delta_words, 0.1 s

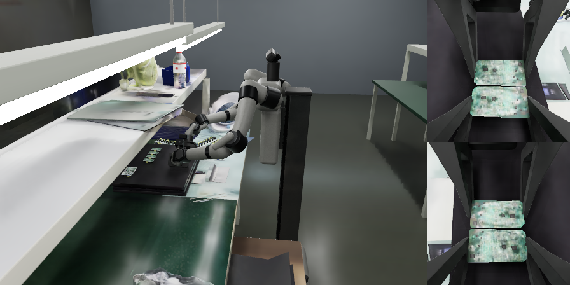R -157 778 1878, -13 69 -71, -98 0 18, 53. L -165 782 1834, 15 53 84, 98 -1 -17, 53. Camera 855, 0 34 94, 100 0 0

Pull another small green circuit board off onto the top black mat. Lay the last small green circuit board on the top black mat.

R up 4 away 2 tipaway 7 tipright 1 close 40 L up 1 away 1 close 40
